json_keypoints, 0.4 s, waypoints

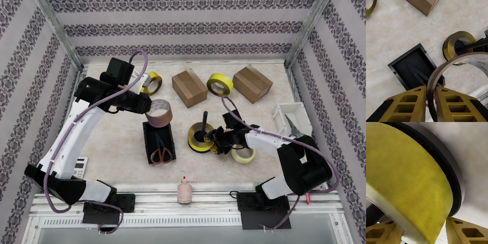R 237 -106 45, 16 58 -80, -66 -53 -53, 38. L 271 134 305, 37 -39 -84, -41 -88 24, 7. Camera -169 3 961, 49 1 -87, -1 -100 -1
{"right": {"points": [217.8, -176.4, 140.7, 256.3, -90.8, 60.5, 217.9, -121.8, 30.0]}, "left": {"points": [227.1, 181.7, 406.1, 265.5, 122.3, 308.1, 276.6, 146.4, 301.7]}}

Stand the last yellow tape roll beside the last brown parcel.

{"right": {"points": [220.0, -173.5, 155.4, 245.7, -98.9, 64.4, 232.5, -109.8, 54.0]}, "left": {"points": [227.3, 181.6, 406.2, 267.0, 125.5, 307.3, 275.0, 143.2, 302.5]}}
